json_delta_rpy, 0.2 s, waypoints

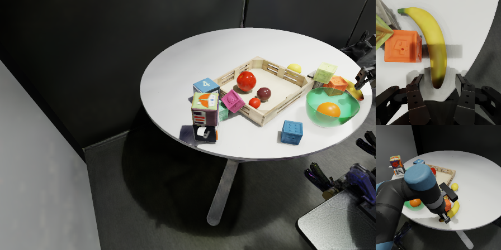R 431 -263 66, 24 -9 -97, -35 -94 0, 50. Camera 134 537 561, 65 -24 -72, -43 -90 -10

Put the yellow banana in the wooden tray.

{"arm": {"position": {"x": -0.4, "y": 0.6, "z": -2.3}, "rotation": {"roll": 0.1, "pitch": 0.0, "yaw": 0.1}}}
